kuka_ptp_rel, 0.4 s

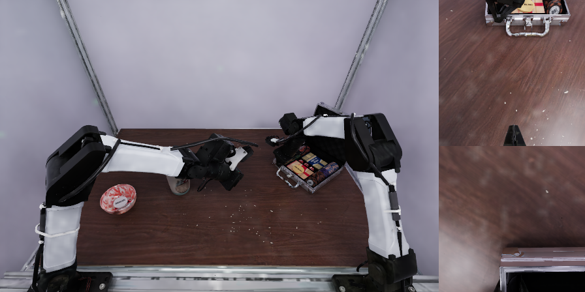R joints 16 129 98 -44 -5 -18, 467 -250 28, 22 15 -96, 57 -82 1, 13. L joints -56 116 82 -7 1 1, 305 -61 119, 40 -63 -66, -84 -54 0, 0. Camera -178 6 652, 77 1 -63, 1 -100 0

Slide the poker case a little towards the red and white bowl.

R: PTP_REL {A1 2.62, A2 0.32, A3 0.50, A4 0.04, A5 0.65, A6 2.33}
R: GRIP(6.8)
